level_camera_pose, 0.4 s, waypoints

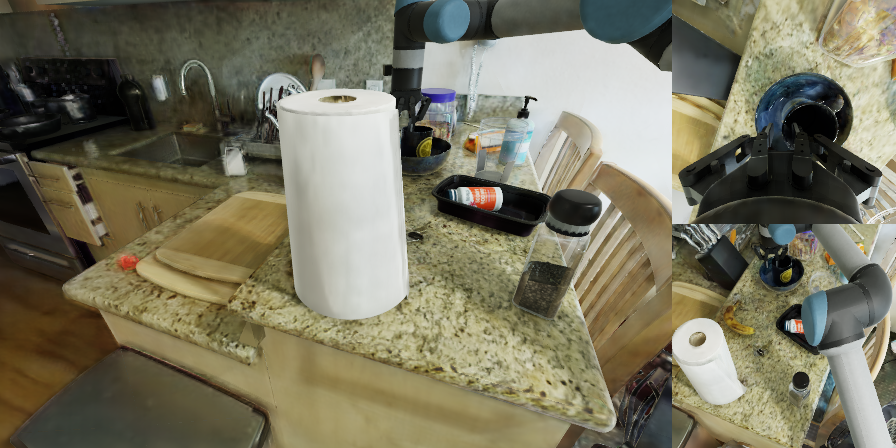R 173 247 878, 1 100 0, 100 -1 8, 30. Camera 355, -1 52 85, 100 3 0
R543562469501600500600499508030

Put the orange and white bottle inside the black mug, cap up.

R548550452506600493591497541044
